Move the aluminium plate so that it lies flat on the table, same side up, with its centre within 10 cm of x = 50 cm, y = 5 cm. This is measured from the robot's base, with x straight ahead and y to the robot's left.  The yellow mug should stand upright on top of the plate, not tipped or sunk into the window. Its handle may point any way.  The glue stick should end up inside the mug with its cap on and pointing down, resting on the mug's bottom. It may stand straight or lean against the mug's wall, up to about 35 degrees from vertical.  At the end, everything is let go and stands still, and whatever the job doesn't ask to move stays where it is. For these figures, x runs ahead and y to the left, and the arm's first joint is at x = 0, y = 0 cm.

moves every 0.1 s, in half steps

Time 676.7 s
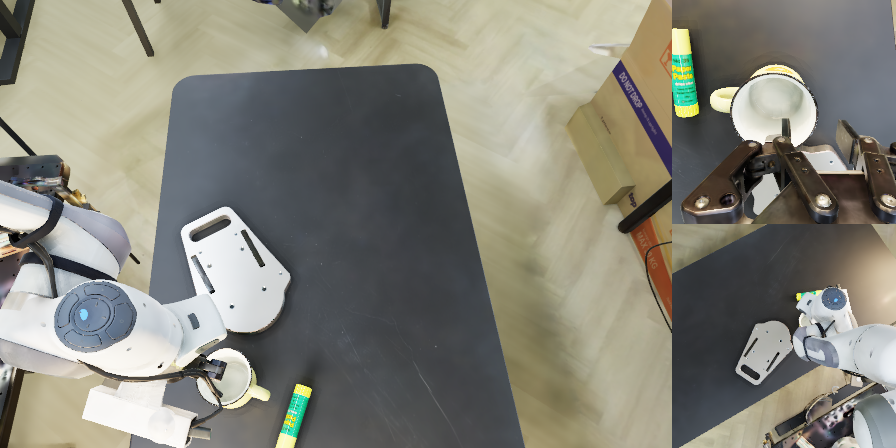C562 R443694283501600502403501524042e371539291

R487494510494498501500
R491492509494498501500
R494488505
R497486503
R501484502
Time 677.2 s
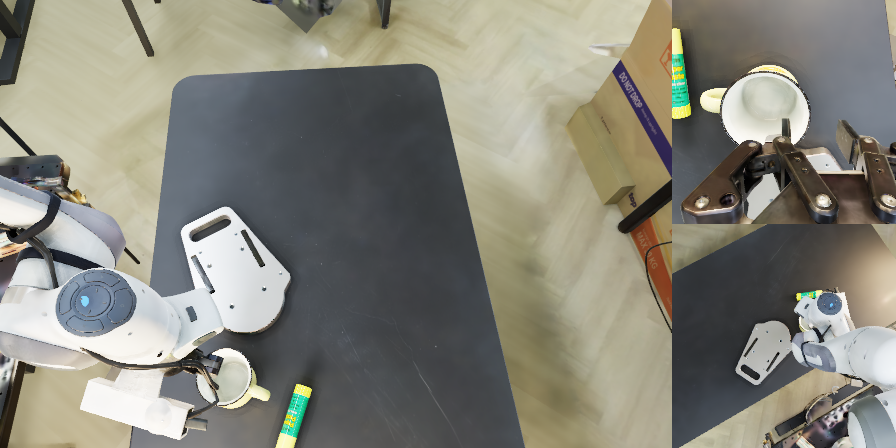C562 R441695284501600500403501524042e371539293

R502484499
R502482499
R501484502
R498488501
R495494502
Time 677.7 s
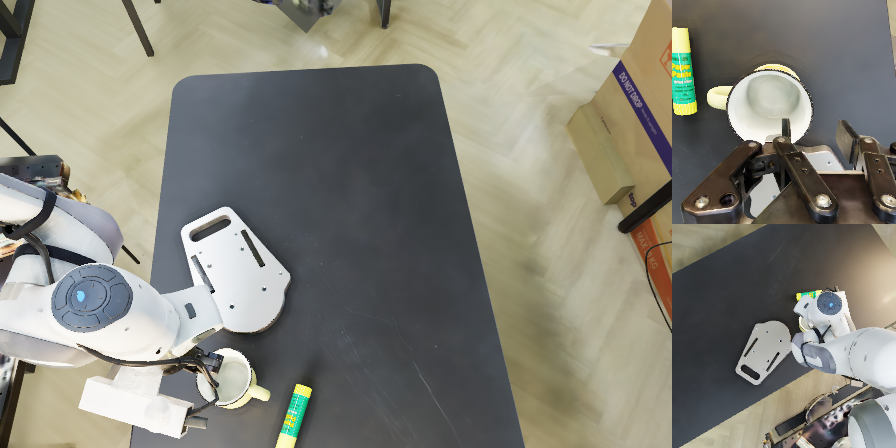C562 R442693284502600499403502524042e370538293

R494498501
R496502500
hold
hold
hold
